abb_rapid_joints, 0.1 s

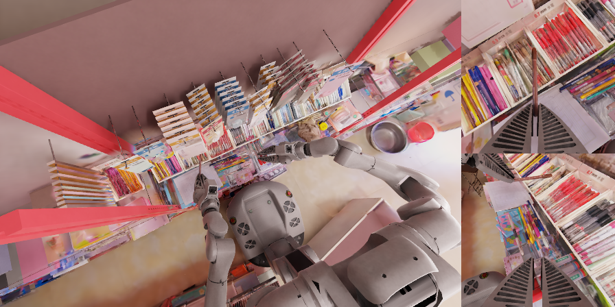R joints -58 -49 -20 -136 13 -51 35, 398 -24 307, 33 61 -72, 91 -40 9, 13. L joints 89 40 -8 -148 -15 62 2, 425 286 318, 72 -2 -69, -38 -85 -38, 8. Camera 251 209 1310, 21 -10 -97, -41 -91 0
T_ROB_R: MoveAbsJ [-57.7,-49.0,-20.4,-136.1,12.6,-51.0,34.9], vmax, fine, tool0;
T_ROB_R: g_MoveTo 12.6;
T_ROB_L: MoveAbsJ [89.3,39.8,-7.6,-148.4,-14.9,61.5,1.8], vmax, fine, tool0;
T_ROB_L: g_MoveTo 8.2;

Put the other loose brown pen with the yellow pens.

T_ROB_R: MoveAbsJ [-35.6,-49.0,-37.4,-131.2,7.8,-58.2,45.6], vmax, fine, tool0;
T_ROB_R: g_MoveTo 12.0;
T_ROB_L: MoveAbsJ [89.1,28.3,-7.3,-145.7,-13.6,57.1,9.7], vmax, fine, tool0;
T_ROB_L: g_MoveTo 0.0;
